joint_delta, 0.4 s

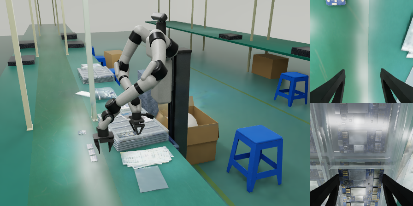R joints -32 6 -94 -91 -63 -3 -75, 236 141 85, 0 0 -100, -11 99 0, 59. L joints -37 54 -58 -79 -16 13 -54, 469 348 106, 0 1 -100, -100 0 0, 49. Torso joints 680. Base. Camera 649 1680 853, -31 -89 -34, -95 33 0

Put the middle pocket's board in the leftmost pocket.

R500500500500500500501515 L500500500500500500500501 B500500500
